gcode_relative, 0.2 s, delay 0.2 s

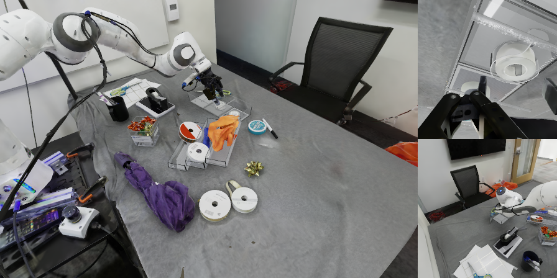R 813 20 46, 24 -49 -84, 86 50 -5, 67. Camera 269 -714 629, 39 62 -68, 82 -57 -6

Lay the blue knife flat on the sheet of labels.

G91 G1 X-22.8 Y-17.2 Z19.4 A1.4 B0.6 C0.9 S23.3
